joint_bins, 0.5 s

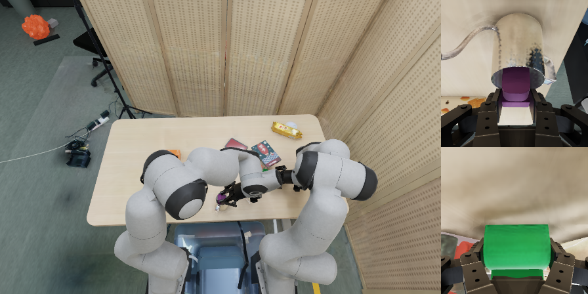R joints -17 24 -3 -139 77 126 -24, 446 -258 23, 25 73 -64, -95 32 0, 59. L joints -18 21 -36 -129 34 100 -34, 291 6 107, -3 70 -71, -100 -4 0, 30. Camera -91 18 1186, 53 0 -85, 2 -100 1

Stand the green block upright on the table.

129 128 127 128 128 127 128 57 124 127 132 128 127 129 129 0
